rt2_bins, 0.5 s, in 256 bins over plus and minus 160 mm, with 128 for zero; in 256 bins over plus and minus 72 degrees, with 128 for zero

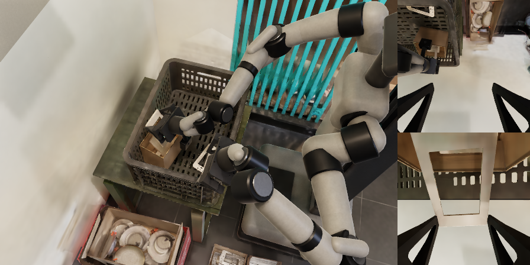R 574 127 756, 87 -21 -45, 24 97 1, 74. L 347 316 925, 55 -2 -84, 2 100 -1, 89. Camera 265 661 1702, 14 -49 -86, -96 -29 0

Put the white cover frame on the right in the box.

0 122 129 85 128 128 128 161 128 128 128 128 128 128 2
